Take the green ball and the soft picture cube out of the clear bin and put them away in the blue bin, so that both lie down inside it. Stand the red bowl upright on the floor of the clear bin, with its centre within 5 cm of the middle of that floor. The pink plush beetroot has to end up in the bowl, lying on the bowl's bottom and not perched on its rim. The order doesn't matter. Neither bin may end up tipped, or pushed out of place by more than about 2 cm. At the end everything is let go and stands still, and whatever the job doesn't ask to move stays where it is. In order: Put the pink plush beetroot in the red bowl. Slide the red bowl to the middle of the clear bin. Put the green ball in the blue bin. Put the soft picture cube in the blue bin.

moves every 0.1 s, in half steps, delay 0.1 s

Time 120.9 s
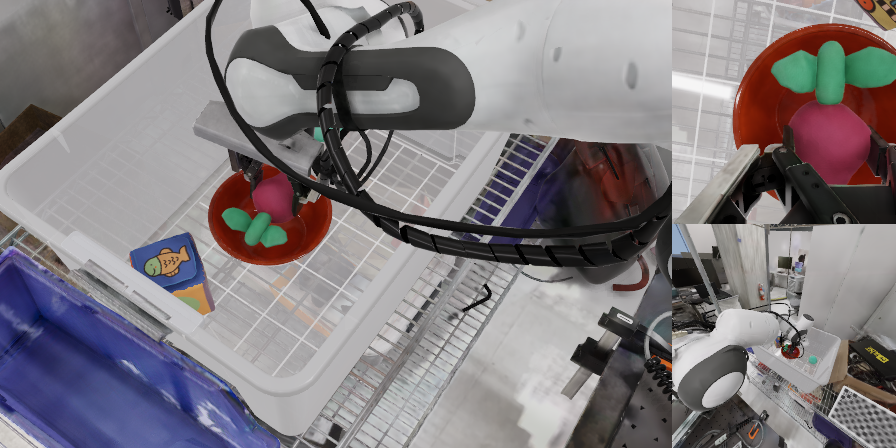C555 R482692390487598484409495540054e574590323

R482542510504498506490
R482532510502498506490
R482528512502498506490
R480526512504498506490
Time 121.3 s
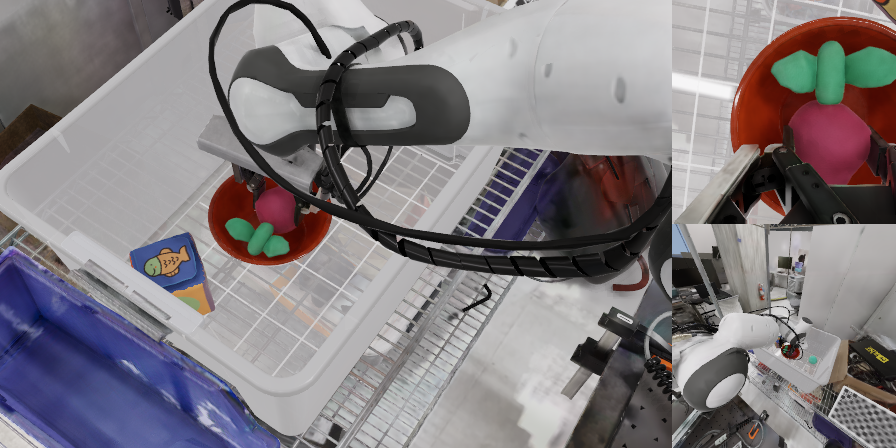C555 R482696390488598484409495541054e573592323

R480528514504498506490
R480530514504498506490
R480528514502498506490
R480524514502498506490
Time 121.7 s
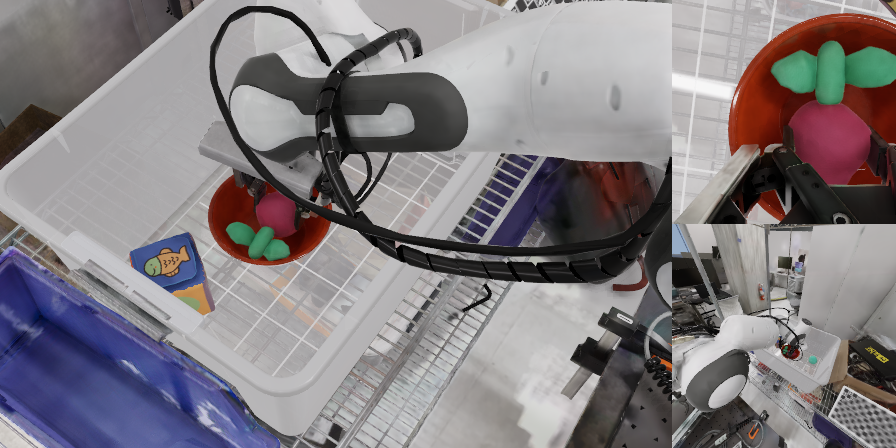C555 R482699390488598484409495541054e573594323

R480520514502498506490
R482516514502498506517
R484514512502498506517
R484512512502498506517
